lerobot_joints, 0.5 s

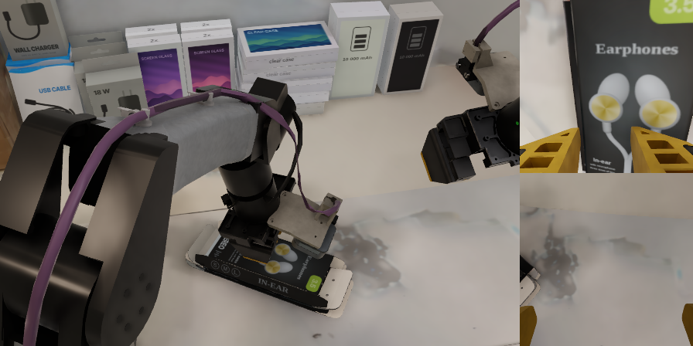R joints -13 67 67 -62 -6 -12, 271 -274 216, 48 -1 -88, 1 -100 2, 93. L joints -37 118 90 -52 9 92, 331 -45 60, 4 -22 -97, -77 61 -17, 30. Camera -77 76 620, 68 -18 -71, -25 -97 0
{"right_j1.pos": -12.7, "right_j2.pos": 67.2, "right_j3.pos": 67.3, "right_j4.pos": -62.0, "right_j5.pos": -5.6, "right_j6.pos": -12.2, "right_grip.pos": 99, "left_j1.pos": -36.9, "left_j2.pos": 118.3, "left_j3.pos": 90.3, "left_j4.pos": -52.5, "left_j5.pos": 8.5, "left_j6.pos": 92.1, "left_grip.pos": 33}

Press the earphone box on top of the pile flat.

{"right_j1.pos": -12.7, "right_j2.pos": 67.2, "right_j3.pos": 67.3, "right_j4.pos": -62.0, "right_j5.pos": -5.6, "right_j6.pos": -12.2, "right_grip.pos": 100, "left_j1.pos": -36.6, "left_j2.pos": 118.1, "left_j3.pos": 91.2, "left_j4.pos": -54.3, "left_j5.pos": 9.3, "left_j6.pos": 92.0, "left_grip.pos": 32}
